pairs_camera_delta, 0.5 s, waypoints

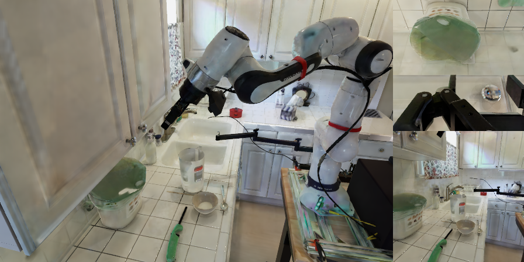R -93 -29 775, -59 66 47, -23 42 -88, 66. Camera 856, 0 -90 -44

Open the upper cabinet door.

position x=-24 y=+2 z=-24 rotation rx=+1.7 ry=-2.3 rz=+4.1 grip=-1
